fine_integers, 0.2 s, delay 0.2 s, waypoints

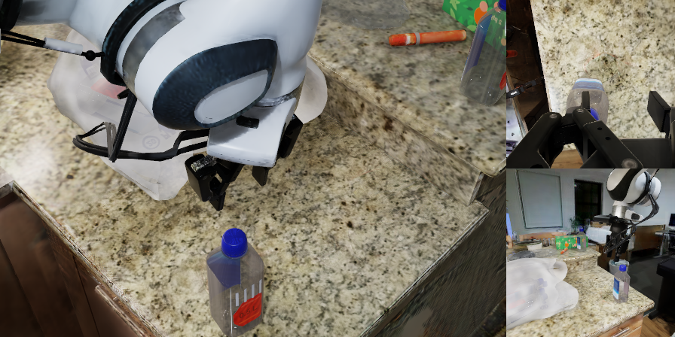R 383 32 212, 2 17 -99, 97 -24 -2, 56. Camera -20 -320 845, 52 42 -75, 63 -77 0
38275,3194,21242,-23755,-18544,-1802,5614

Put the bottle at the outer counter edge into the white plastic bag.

36256,1972,21258,-24432,-18706,-856,5620
